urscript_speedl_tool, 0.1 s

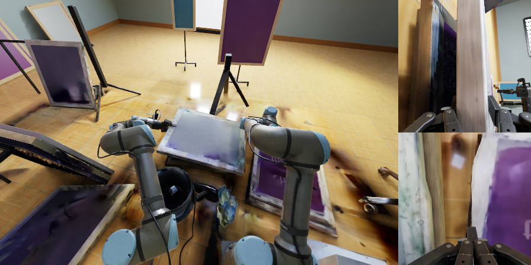R 452 955 818, 0 100 1, 97 0 -23, 0. L -180 949 970, 93 34 15, 36 -93 -8, 45. Camera 1099, 1 72 70, 100 -2 0

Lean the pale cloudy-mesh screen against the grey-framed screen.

speedl(in_tool([0.000, 0.000, 0.000, 0.00, 0.00, 0.00]), a=5) # right
rq_move(254) # right
speedl(in_tool([0.004, 0.060, -0.026, 0.03, 0.03, -0.01]), a=5) # left
rq_move(239) # left
